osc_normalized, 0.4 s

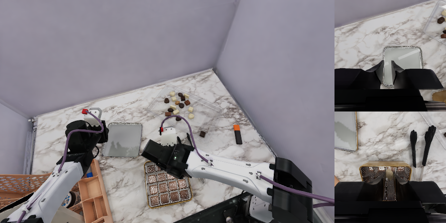R 285 -66 85, 47 -5 -88, -16 -99 -4, 23. L 516 169 97, 80 -29 -53, -35 -94 0, 26. Camera 125 -10 756, 50 -17 -85, -34 -94 -1

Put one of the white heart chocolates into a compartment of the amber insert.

[0.001, 0.002, 0.001, 0.008, 0.001, -0.011, 1.00, 0.000, 0.000, 0.000, 0.000, 0.000, 0.000, 0.39]
